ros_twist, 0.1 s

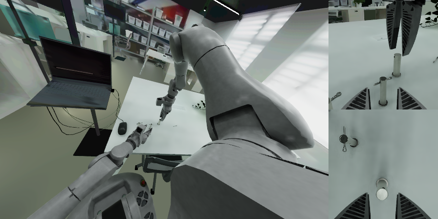R 452 -476 87, 0 0 -100, 92 -40 0, 40. L 405 -322 71, 50 -79 -36, -85 -53 0, 40. Base. Head -38 45. Camera 51 -15 659, 53 -59 -61, -53 -79 31

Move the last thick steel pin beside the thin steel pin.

right_twist: {linear: {x: 0.001, y: 0.006, z: -0.045}, angular: {x: 0.00, y: 0.00, z: 0.00}}
right_gripper: {position: 0.042}
left_twist: {linear: {x: 0.000, y: 0.000, z: 0.000}, angular: {x: 0.00, y: 0.00, z: 0.00}}
left_gripper: {position: 0.042}
cmd_vel: {linear: {x: 0.000, y: 0.000}, angular: {z: 0.00}}
head: {pan: 0.00, tilt: 0.00}
